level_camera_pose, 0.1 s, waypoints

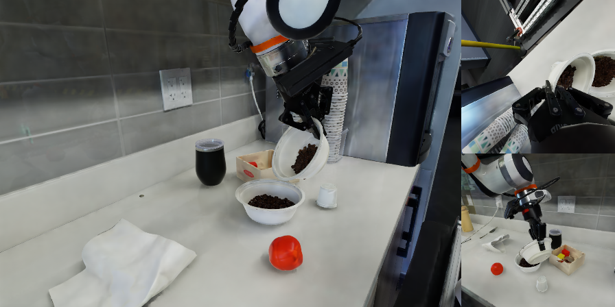R 191 161 604, 48 87 14, -83 50 -24, 6. Camera 339, -1 32 95, 100 4 0
R548540401548587514417550476006

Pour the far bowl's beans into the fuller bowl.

R551539399549586514418551475007
